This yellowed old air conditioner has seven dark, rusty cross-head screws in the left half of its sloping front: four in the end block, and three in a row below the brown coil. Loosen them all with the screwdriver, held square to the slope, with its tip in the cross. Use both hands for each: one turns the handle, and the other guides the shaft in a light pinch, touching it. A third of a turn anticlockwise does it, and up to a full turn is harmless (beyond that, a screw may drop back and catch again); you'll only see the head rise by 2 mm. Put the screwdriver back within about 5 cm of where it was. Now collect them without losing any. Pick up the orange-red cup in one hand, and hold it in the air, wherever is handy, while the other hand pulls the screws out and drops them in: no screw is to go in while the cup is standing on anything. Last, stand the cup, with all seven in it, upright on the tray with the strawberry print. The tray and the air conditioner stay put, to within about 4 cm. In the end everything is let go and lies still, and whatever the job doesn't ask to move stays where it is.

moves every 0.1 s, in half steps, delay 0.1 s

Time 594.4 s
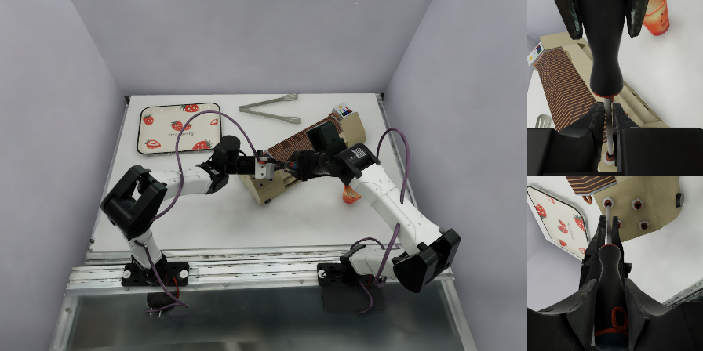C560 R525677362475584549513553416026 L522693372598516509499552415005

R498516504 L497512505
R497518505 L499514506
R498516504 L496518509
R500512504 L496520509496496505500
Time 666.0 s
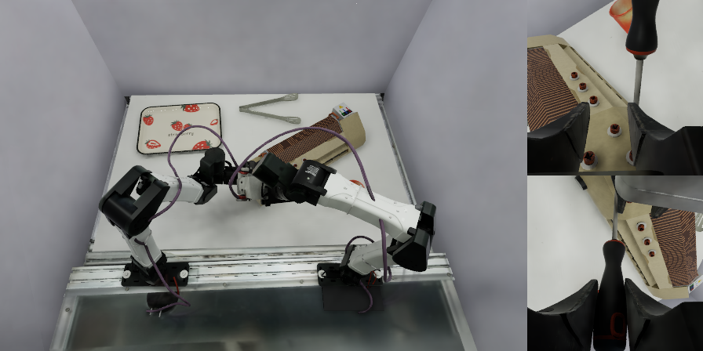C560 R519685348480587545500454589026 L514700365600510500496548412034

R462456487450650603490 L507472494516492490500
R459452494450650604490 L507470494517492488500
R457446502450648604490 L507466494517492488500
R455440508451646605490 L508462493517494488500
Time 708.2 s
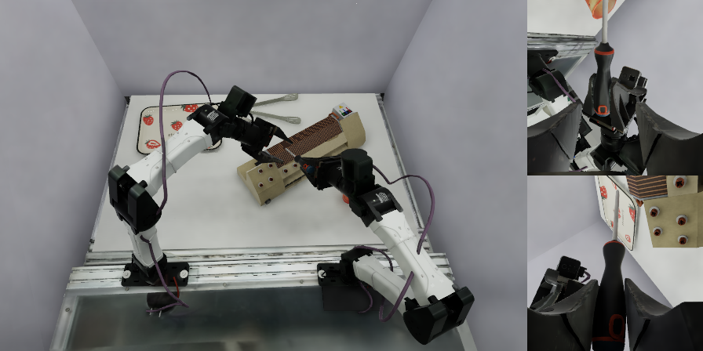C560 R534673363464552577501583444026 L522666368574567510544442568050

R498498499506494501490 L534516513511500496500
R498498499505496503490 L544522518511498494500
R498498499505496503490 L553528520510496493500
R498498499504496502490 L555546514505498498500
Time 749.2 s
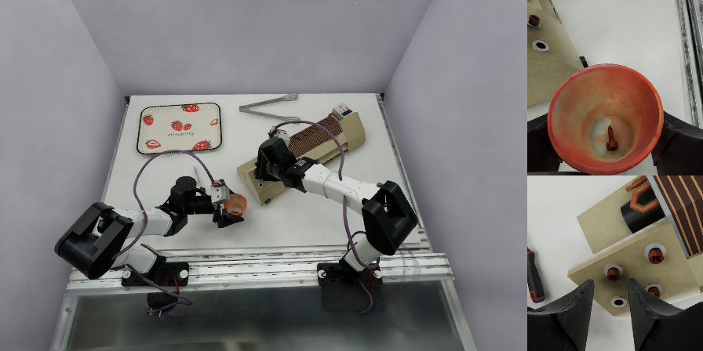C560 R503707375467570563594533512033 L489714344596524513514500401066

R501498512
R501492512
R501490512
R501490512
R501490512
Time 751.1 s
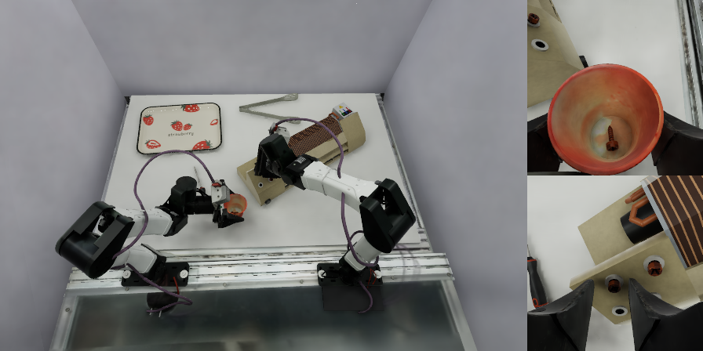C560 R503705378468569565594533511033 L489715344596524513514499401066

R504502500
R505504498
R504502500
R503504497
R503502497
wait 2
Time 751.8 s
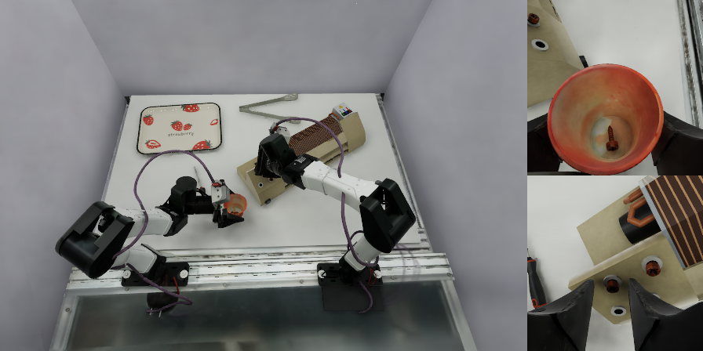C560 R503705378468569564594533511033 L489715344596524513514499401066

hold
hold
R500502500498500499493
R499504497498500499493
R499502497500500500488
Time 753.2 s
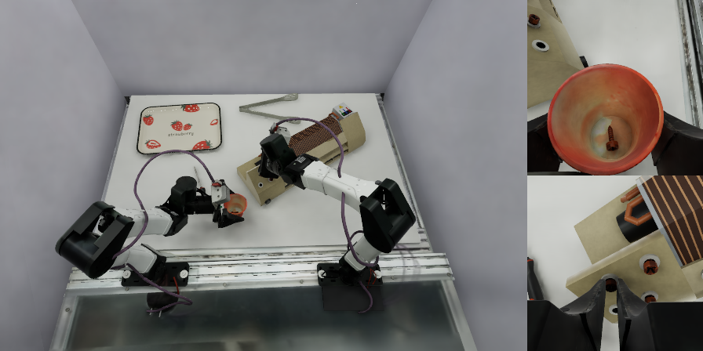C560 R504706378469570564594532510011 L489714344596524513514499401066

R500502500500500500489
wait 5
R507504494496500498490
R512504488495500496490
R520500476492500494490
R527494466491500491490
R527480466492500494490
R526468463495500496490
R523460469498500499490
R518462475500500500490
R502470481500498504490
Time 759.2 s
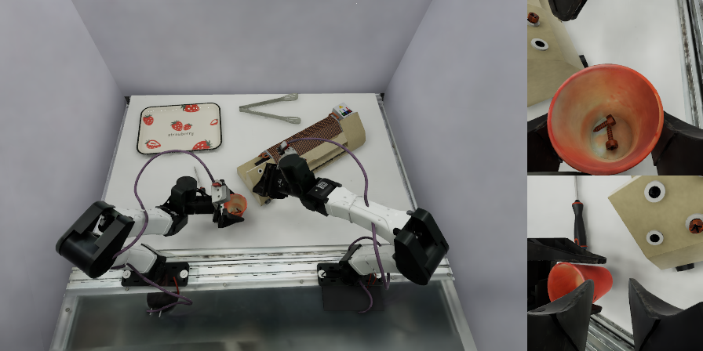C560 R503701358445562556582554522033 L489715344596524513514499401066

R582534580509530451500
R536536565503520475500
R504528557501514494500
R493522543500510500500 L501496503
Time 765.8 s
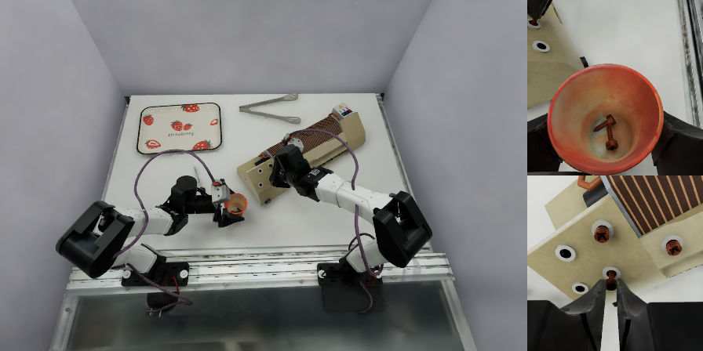C560 R513710372468570564594533510011 L490714345596524513514499401066

R510476483
R492472494501496507490
R484474497502494510490
R478474499501494512490
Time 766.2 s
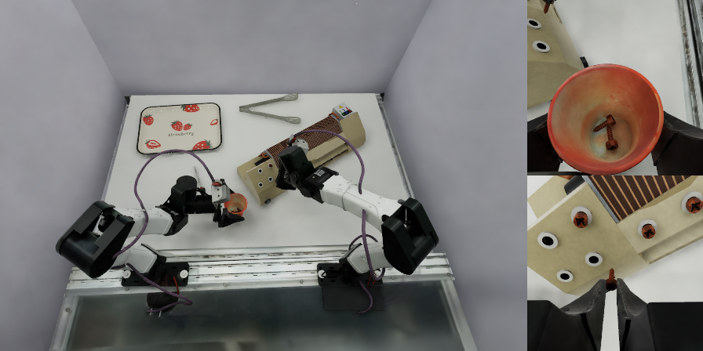C560 R518709369474572564596527507011 L490714345596524513514499401066

R478474499501494512490
R478476499500494513490
R473474496500494515490
R467472496500492520490
R433452478496486542490
R400432463491480562490
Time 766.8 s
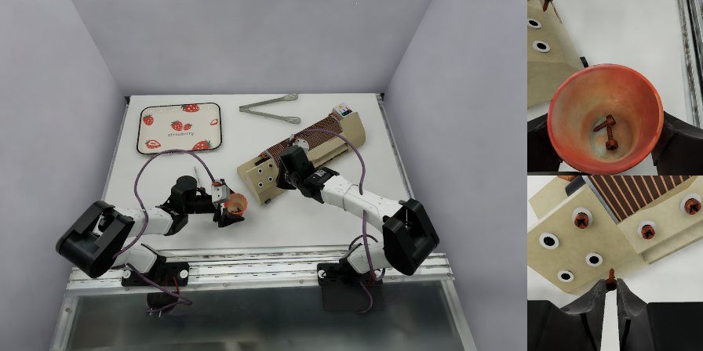C560 R518708369474572565596528507011 L490714345596524513514499401066

R359398428485470590490
R332372396479460607490
R324358370470448618490
R329350359463440624490
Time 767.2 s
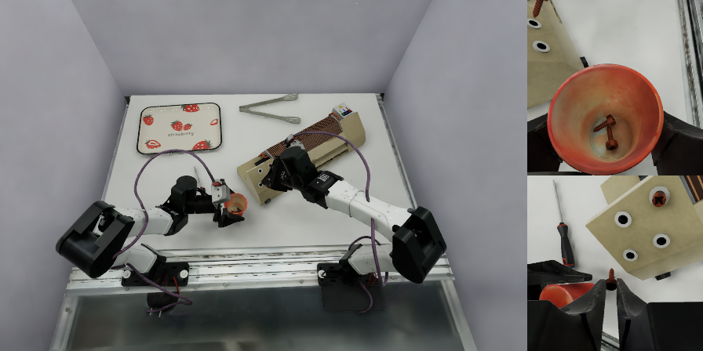C560 R503697361445561558580558514011 L490714345596524513514499401066

R370408389464450593490
R406466417467460562490
R455526450477476522490
R484566473482488496490
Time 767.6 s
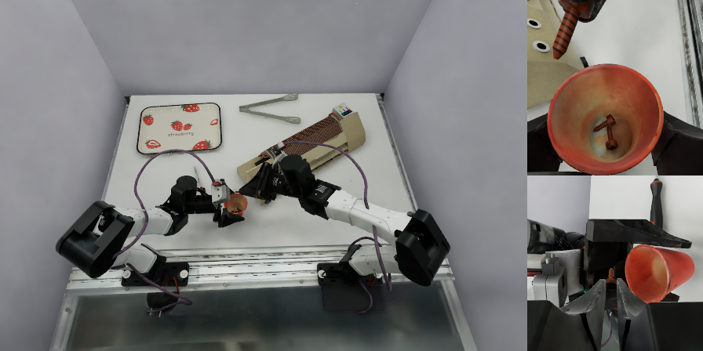C560 R488689348418542539550585514011 L490714345596524513514499401066

R494550480490490493490
R491522482495490497490
R489504482497490503490
R488500483497490503490
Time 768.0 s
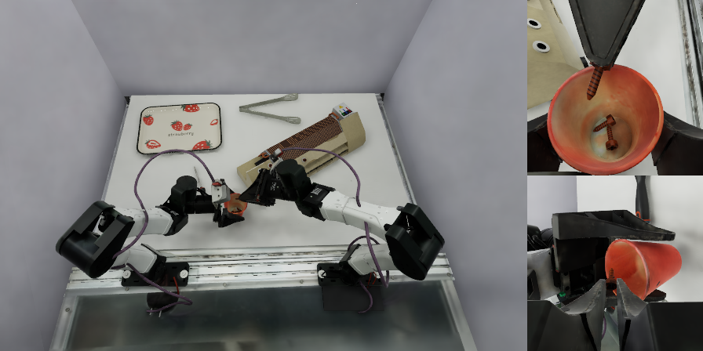C560 R488697347419547536553584510011 L490714345596524513514499401066

R489500482497490503490
R489500482497490503490
R488500483497490503490
R491498487497492503490
R493498490498494504490
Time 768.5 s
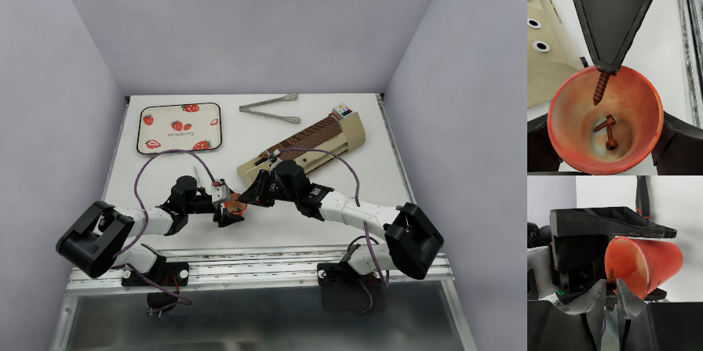C560 R487697346419547535553584511011 L490714345596524513514499401066

R495492496
R496492498
R497492501
R499494502
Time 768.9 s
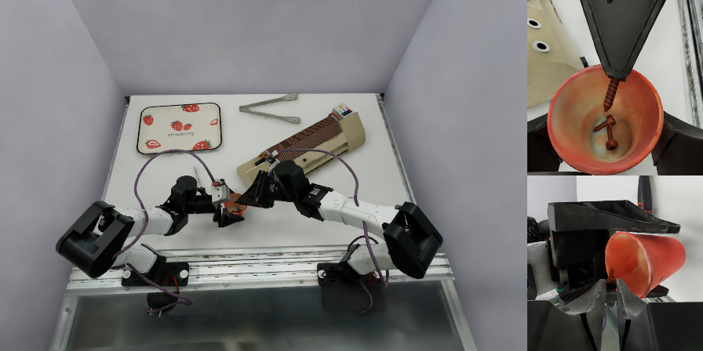C560 R487697345418547532553584511011 L490714345596524513514499401066

R499496502
R499496502
hold
hold
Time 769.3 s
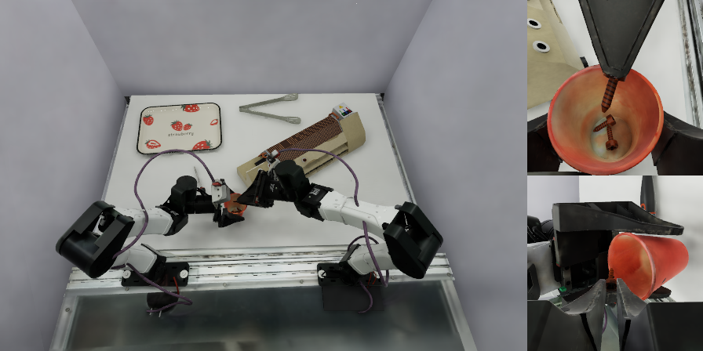C560 R486697345417546532552585512011 L490714345596524513514499401066

hold
R500500500500500500514
R502500501500500500512
R502500501500502500511
hold
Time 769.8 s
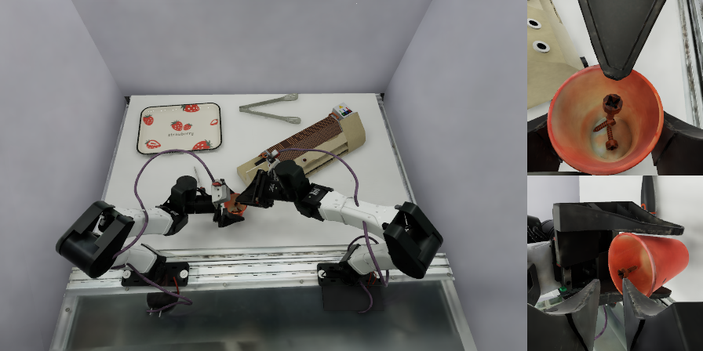C560 R486697345417546532552585512022 L490714345596524513514499401066

hold
hold
R509510500499502493512
R517520501500502487512
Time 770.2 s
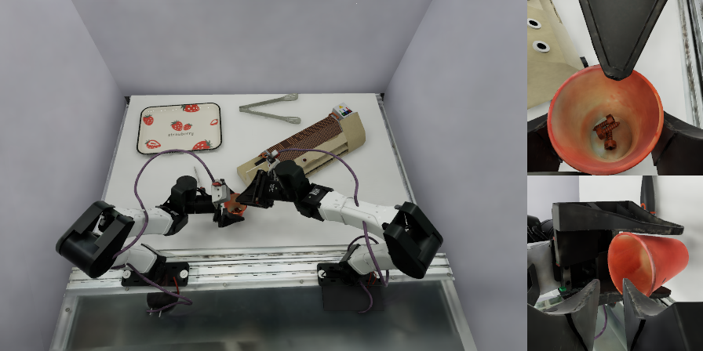C560 R486697345417546532552585512022 L490714345596524513514499401066

R549534523509508462508
R579546543521514441500
R609530583535520424500
R635518613545526413500
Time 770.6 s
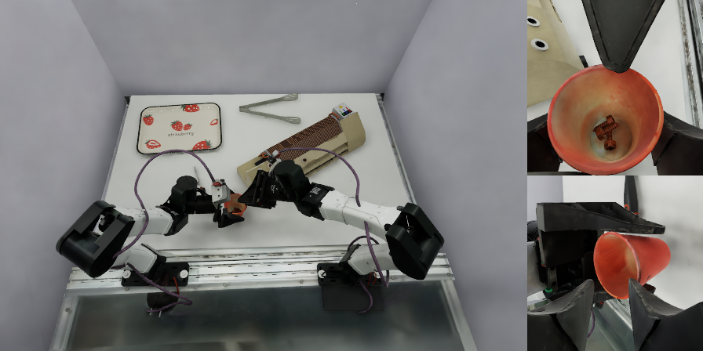C560 R490700347424554536562577514033 L489715345596524513514499401066

R648512632542528409500
R646506631537526409500
R617510623527524427500
R592514615518522442500
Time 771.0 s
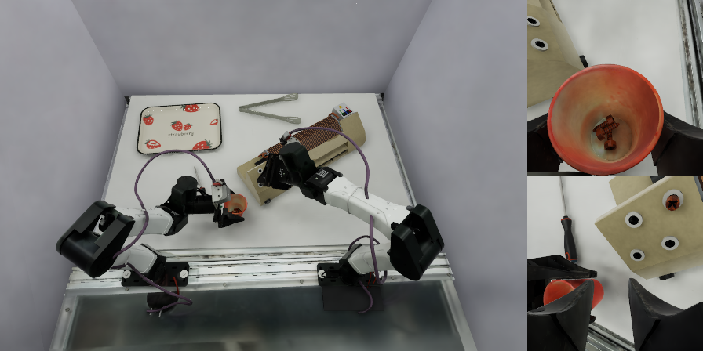C560 R506698366451565558586548518033 L489715345596524513514499401066

R552516597511518467500
R518506585507514490500
R501508560505508498500 L502498501
R494508546504506502500 L502498501
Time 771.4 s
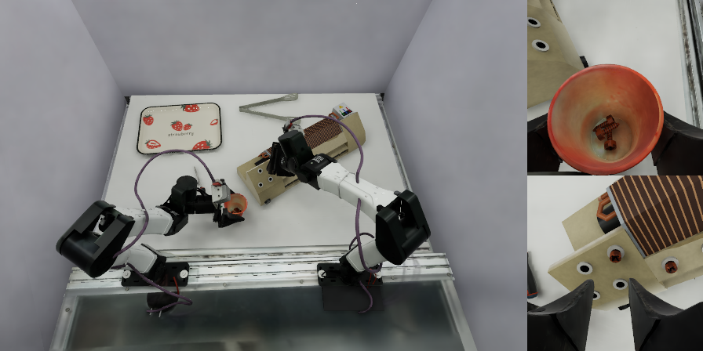C560 R513702378466569564593534513033 L489715345596524513514499401066

R495506535
R499508530501504498500 L501500503
R503508523
R506508520497504497500
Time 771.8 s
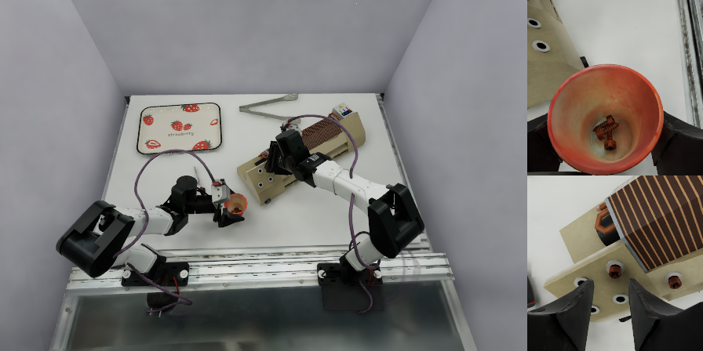C560 R512705380467569564593534512033 L490714345596524513514499401066

R507500519
R507496519
R507494519
R507494519
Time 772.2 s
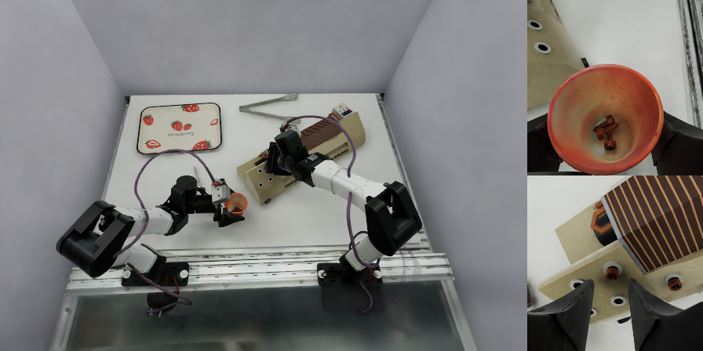C560 R511707381467570563594533512033 L490714345596523513514500401066

R507494519
R506494516
R505498509
R504500502
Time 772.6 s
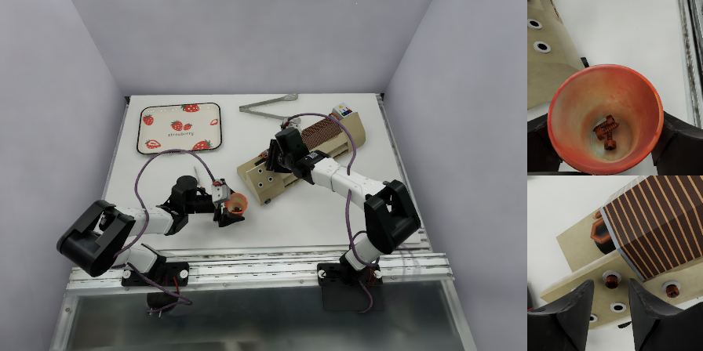C560 R512705383468570564594534511033 L490714345596524513514499401066

R503504497
R504504495
R503504497
R503502499
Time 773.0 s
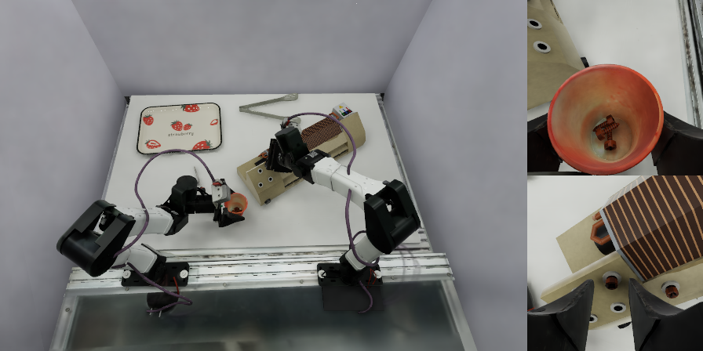C560 R512706383468570564594533510033 L490714345596524513514499401066

hold
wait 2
R499502502
R499504502
R499504502
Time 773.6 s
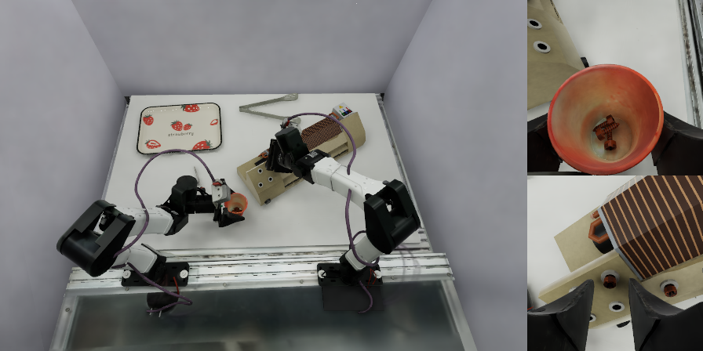C560 R512706383469571564594533510033 L490714345596524513514499401066

hold
hold
hold
R497498503502500501493
R495500502502500501493
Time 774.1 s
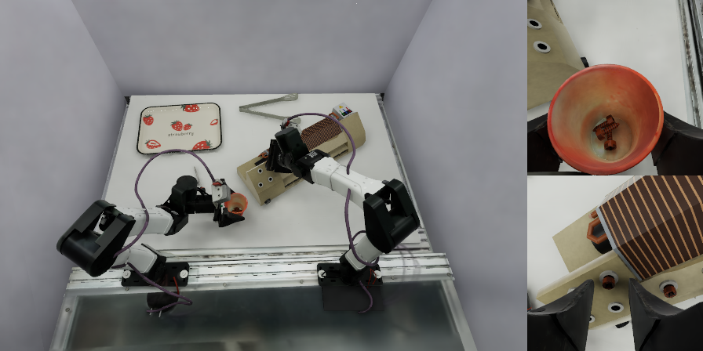C560 R512706383469571563594532510033 L490714345596524513514499401066

R495500502502500501488
R495498502502500501493
R495498502502500501495
R497498503
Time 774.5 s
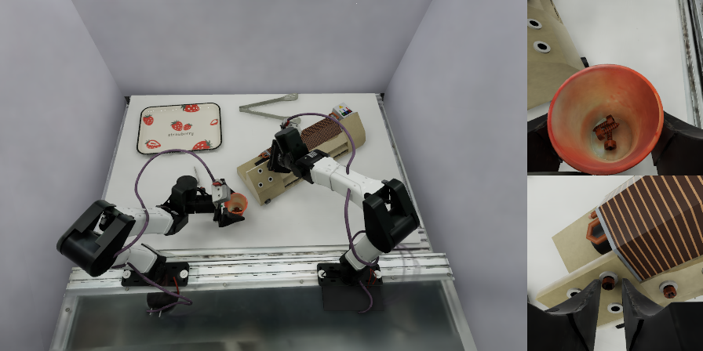C560 R512707383469571564594532510021 L490714345596524513514499401066

R497498503
R498498504
R498498504502500501479
R498498504502500501479
R502498501500502500488
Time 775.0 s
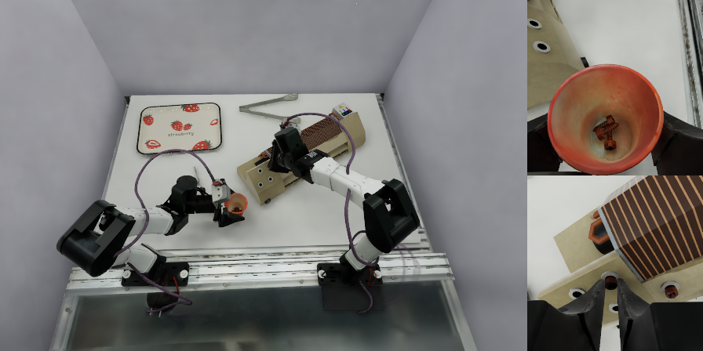C560 R512706383469570564594532510012 L490714345596524513514499401066

R502496501500502500489
R504496502500502500489
R502496501500502500489
R502496501
R502496501
R502496501
R502496501
hold
R502496501
R502496501
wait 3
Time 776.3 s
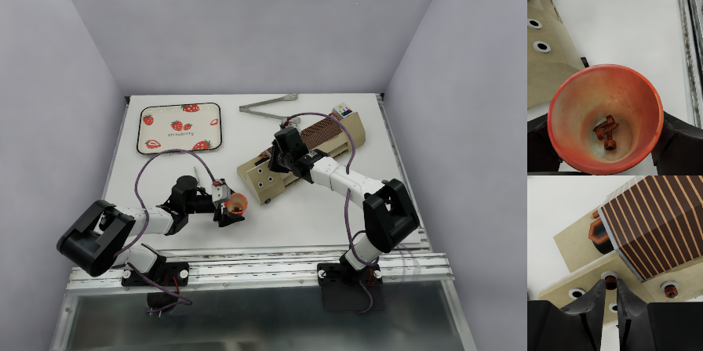C560 R512706383469571563594532510011 L490714345596524513514499401066

hold
R501496498
R503494497
R504490495
R507486494
R505488494
R505488494
R505488494
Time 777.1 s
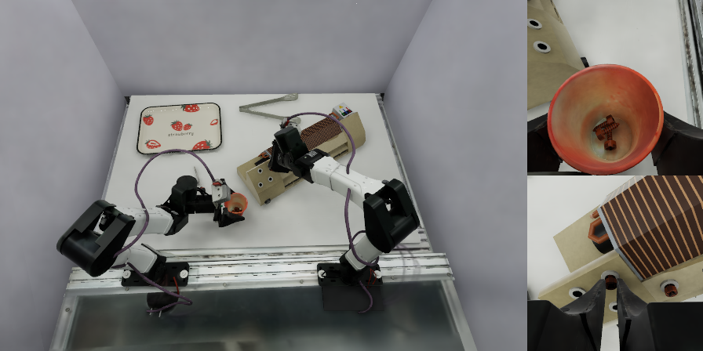C560 R512706383469571563594532510011 L490714345596524513514499401066

R507488494
R507488494
R507488494
R504490495
R503494497
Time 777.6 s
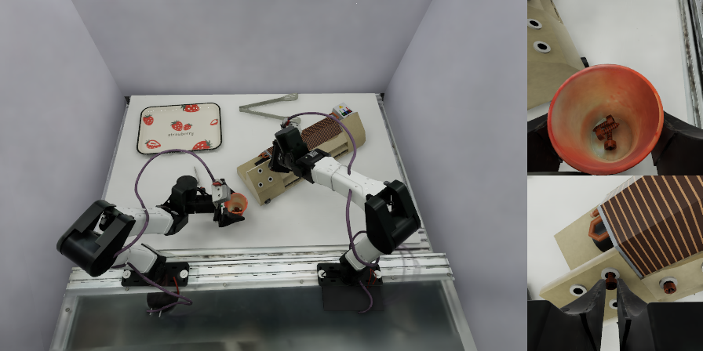C560 R512705382469571563594532510011 L490714345596524513514499401066

hold
hold
hold
R499504502
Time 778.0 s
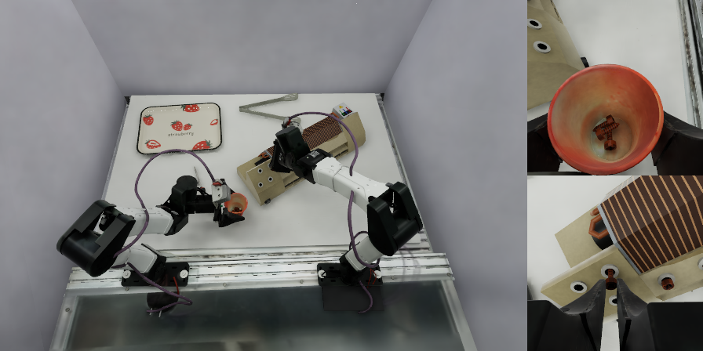C560 R513704382469571564594532510011 L490714345596524513514499401066

R498504504
R497502501
R497502501
R497502501
R499502502
R499504502
R499502502
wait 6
R505504494498500499490
R509506484495500497490
R516498474492500494490
R524490463490500493490
R523476464493500497490
R521466468496498498490
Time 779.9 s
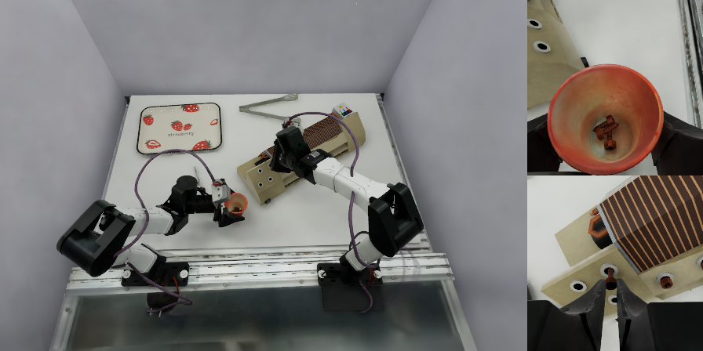C560 R514703382470570565594532509011 L490714345596524513514499401066

R511474472496496500490
R505484476493496501490
R488488473491494509490
R475486469490492517490
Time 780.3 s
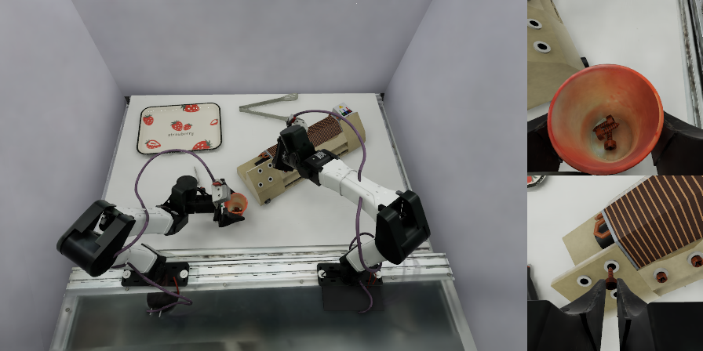C560 R515698381470567568594533509011 L490714345596524513514499401066

R437460445490484541490
R402436422488476565490
R369418378481462584490
R352406348475452597490
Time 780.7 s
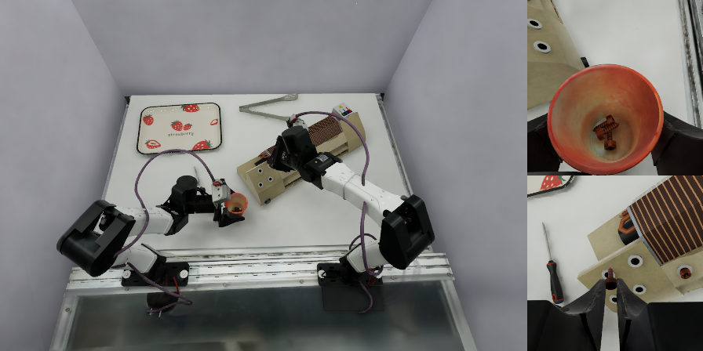C560 R509692377457560567587548512011 L490714345596524513514499401066

R356416330465444600490
R367428326455438598490
R406490355454450567490
R439542384457460535490
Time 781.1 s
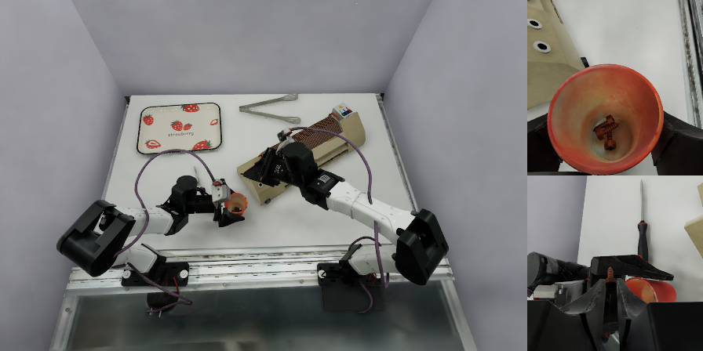C560 R490682357423539550554582520011 L490714345596524513514499401066

R480578420468474503490
R503600446475484482490
R506578463481488480490
R504554467484488486490
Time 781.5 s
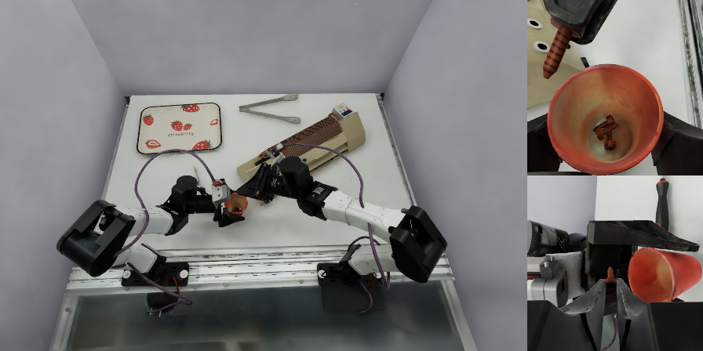C560 R486689349417538540547587514011 L490714345596524513514499401066

R502536468487488490490
R502532468489488490490
R502532468489486490490
R502530468489486490490
R502530472489488490490
